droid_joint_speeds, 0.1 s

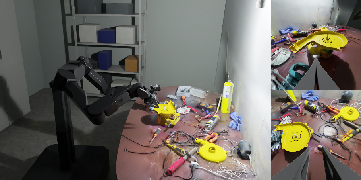R joints -63 36 48 -86 -58 -30 69, 734 -233 193, 67 15 -72, 12 -99 -9, 32. L joints 42 -8 -25 69 30 -24 -32, 745 12 109, 68 -68 -26, -71 -71 0, 0. Torso joints 140. Base. Camera 732 -1749 852, -8 94 -34, 100 9 0

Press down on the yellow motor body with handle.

done
